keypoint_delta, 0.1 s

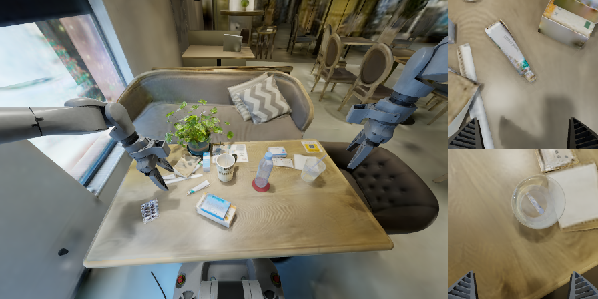R 509 452 416, 0 100 0, 48 0 88, 94. L -248 573 392, 27 96 0, 0 0 -100, 88. Base. Camera 685, 0 70 71, 100 0 0

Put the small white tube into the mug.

R500500500498500496502500504 L470505509515497501501497509 B500500500
